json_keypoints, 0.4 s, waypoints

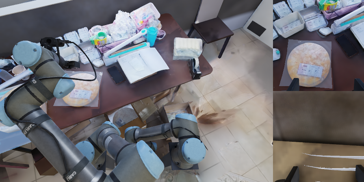R 276 18 -667, 52 15 -84, -47 87 -13, 87. L 375 339 444, 51 1 -86, 0 -100 -1, 87. Camera -105 16 1074, 47 -1 -88, -3 -100 0
{"right": {"points": [214.1, -0.6, -566.2, 301.5, -28.8, -660.3, 250.6, 64.8, -674.3]}, "left": {"points": [314.4, 338.0, 547.0, 375.3, 285.7, 442.9, 375.3, 393.0, 444.3]}}

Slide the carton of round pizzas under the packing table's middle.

{"right": {"points": [222.5, 14.5, -560.6, 311.1, -12.1, -654.1, 260.6, 82.0, -666.8]}, "left": {"points": [313.9, 338.1, 547.3, 374.9, 286.0, 443.2, 374.8, 393.3, 444.8]}}
